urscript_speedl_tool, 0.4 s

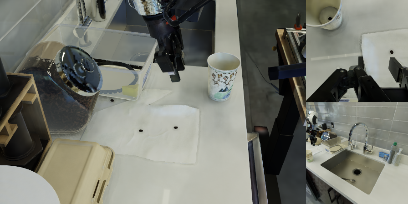R 56 471 670, 29 95 -8, -28 0 -96, 46. Camera 767, -1 64 76, 100 1 0

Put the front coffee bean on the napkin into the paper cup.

speedl(in_tool([-0.028, 0.068, 0.059, -0.06, 0.03, 0.14]), a=5)
rq_move(123)
